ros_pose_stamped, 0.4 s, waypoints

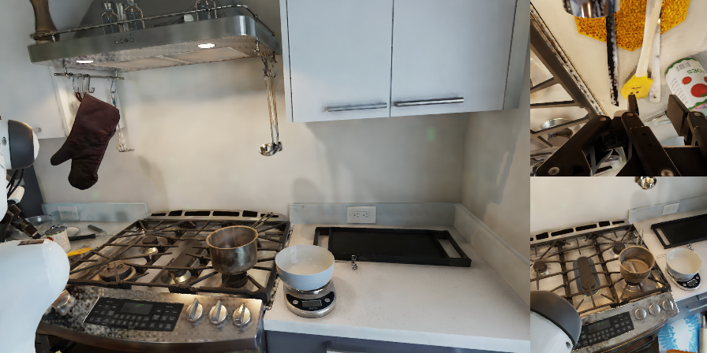R 240 755 169, 45 21 -87, -16 98 15, 35. Camera -12 -566 587, 75 61 -25, 61 -79 -8
pose: {position: {x: 0.2405, y: 0.7550, z: 0.1689}, orientation: {x: -0.062, y: 0.964, z: 0.093, w: 0.240}}
gripper: {position: 0.0348}

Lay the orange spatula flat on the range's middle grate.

pose: {position: {x: 0.2352, y: 0.7780, z: 0.1616}, orientation: {x: -0.048, y: 0.965, z: 0.095, w: 0.240}}
gripper: {position: 0.0347}
